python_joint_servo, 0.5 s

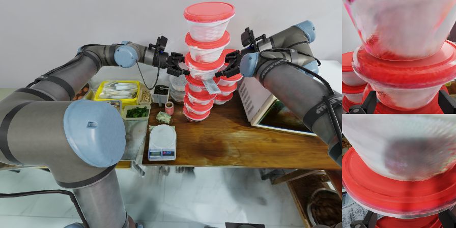R joints -86 -105 -87 -58 141 -63, 641 -183 374, 18 80 -58, 97 -22 -1, 88. L joints -88 -117 -73 -101 16 112, 658 -66 373, -8 -97 -23, -100 8 0, 88. Camera 80 -4 767, 60 4 -80, 4 -100 -2
right.servo_j([-1.494, -1.835, -1.518, -1.005, 2.453, -1.108])
right.gripper.move(0.088)
left.servo_j([-1.537, -2.050, -1.279, -1.755, 0.273, 1.952])
left.gripper.move(0.088)

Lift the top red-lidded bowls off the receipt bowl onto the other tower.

right.servo_j([-1.494, -1.823, -1.484, -1.045, 2.454, -1.108])
left.servo_j([-1.538, -2.038, -1.244, -1.793, 0.271, 1.951])
